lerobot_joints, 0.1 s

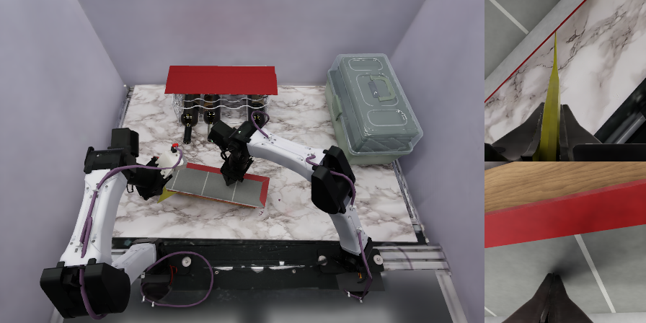R joints 52 125 109 -66 0 84, 245 79 82, 6 12 -99, -52 -85 -13, 0. L joints 4 63 59 -73 23 60, 189 289 150, 23 -36 -90, -84 -54 0, 7. Camera -110 43 852, 49 -1 -87, -1 -100 0
{"right_j1.pos": 52.2, "right_j2.pos": 124.9, "right_j3.pos": 109.5, "right_j4.pos": -66.3, "right_j5.pos": -0.2, "right_j6.pos": 84.0, "right_grip.pos": 0, "left_j1.pos": 4.1, "left_j2.pos": 63.2, "left_j3.pos": 58.6, "left_j4.pos": -72.6, "left_j5.pos": 22.8, "left_j6.pos": 59.7, "left_grip.pos": 8}

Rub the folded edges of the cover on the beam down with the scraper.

{"right_j1.pos": 52.6, "right_j2.pos": 125.9, "right_j3.pos": 109.2, "right_j4.pos": -67.4, "right_j5.pos": 1.6, "right_j6.pos": 84.2, "right_grip.pos": 0, "left_j1.pos": 2.4, "left_j2.pos": 68.0, "left_j3.pos": 62.8, "left_j4.pos": -73.0, "left_j5.pos": 21.9, "left_j6.pos": 57.3, "left_grip.pos": 0}
